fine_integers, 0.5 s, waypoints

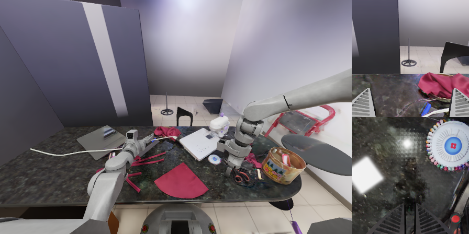R 250 -272 28, 0 0 -100, 75 -66 0, 14. L 457 243 137, 95 -1 -30, -1 -100 1, 119. Base. Camera -115 25 614, 86 0 -50, 0 -100 0
24989,-27233,2774,-28558,-13001,-32,1350,45718,24255,13656,25246,-45,18539,11851,0,0,0

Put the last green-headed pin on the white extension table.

24877,-27184,1932,-28541,-12988,2,1474,45701,24256,13681,25259,-48,18525,11851,-4,-2,0
